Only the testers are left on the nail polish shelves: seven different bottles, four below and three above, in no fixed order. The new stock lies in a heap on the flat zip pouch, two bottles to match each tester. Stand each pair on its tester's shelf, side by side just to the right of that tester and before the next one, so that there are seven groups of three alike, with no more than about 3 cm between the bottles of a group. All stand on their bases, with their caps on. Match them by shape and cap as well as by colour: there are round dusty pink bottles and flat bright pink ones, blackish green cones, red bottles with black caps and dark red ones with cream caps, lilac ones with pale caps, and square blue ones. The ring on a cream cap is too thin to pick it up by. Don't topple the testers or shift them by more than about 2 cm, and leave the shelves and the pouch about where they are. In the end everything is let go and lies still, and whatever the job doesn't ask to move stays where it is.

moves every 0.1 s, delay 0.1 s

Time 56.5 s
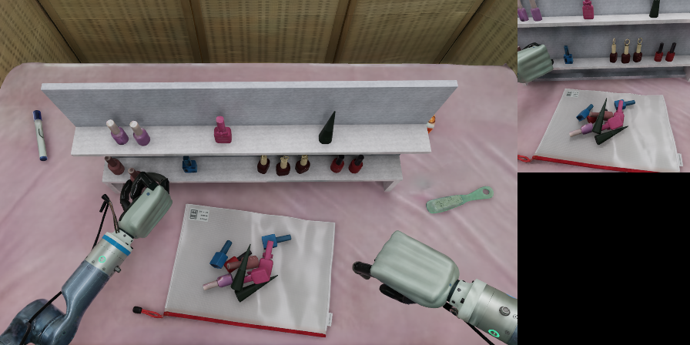C568 R548661269462586465419487558022e592563237 L436683324458551575587500549025e393627225

L496503517
L498505510
L499506506
L500504502
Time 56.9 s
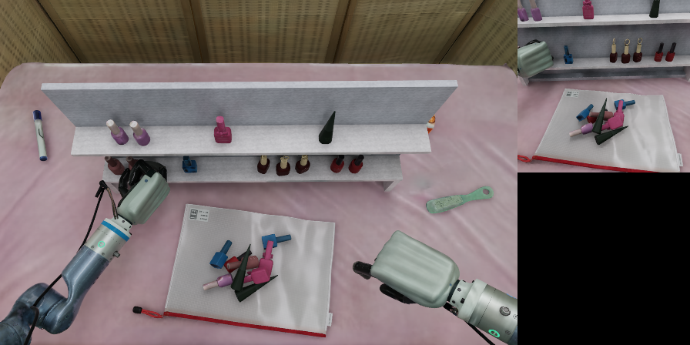C568 R548661269462586466419487558022e592563237 L434684330457550575587500549025e396627229

hold
hold
hold
L500501499500500500524
L500501500500500500524
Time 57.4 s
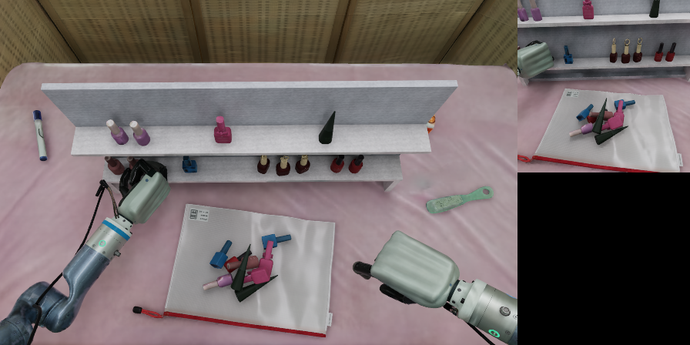C568 R548661269462586466419487558022e592563237 L434685330457550575587500549025e397627230

L500501500500500500519
L501501500500500500506
L505495494
L507489488
